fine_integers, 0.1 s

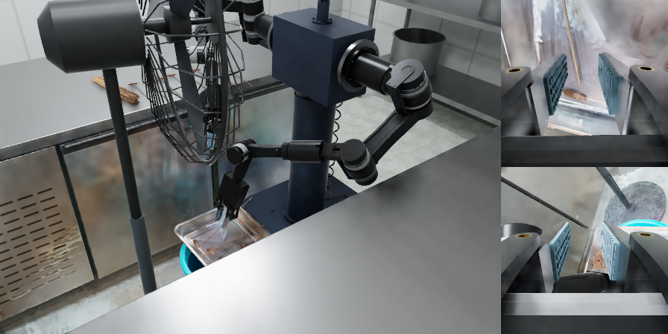R 417 -30 742, 40 68 -61, 31 -73 -61, 28. L 409 -15 406, 25 -18 -95, -19 96 -23, 29. Camera 1024 1099 1522, -46 -69 -56, -83 56 0
41702,-3028,74168,-23019,-1768,-6513,2751,40850,-1465,40607,-3198,28807,-3005,2880

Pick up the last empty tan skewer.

41688,-3001,74190,-23011,-1778,-6509,2912,40412,-2017,40623,-3397,29014,-3345,2930
